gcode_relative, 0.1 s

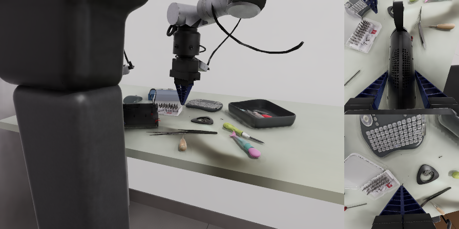R 376 -92 50, 0 0 -100, -39 -92 0, 3. L 208 41 28, 30 -54 -79, -88 -48 -1, 73. Camera -441 -407 300, 87 38 -32, 40 -92 0

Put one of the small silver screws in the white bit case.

T1 G91 G1 X-0.4 Y4.7 Z0.3 A0.2 B0.0 C0.7 S0.0
T2 G91 G1 X0.0 Y0.0 Z0.0 A0.0 B0.0 C0.0 S32.8
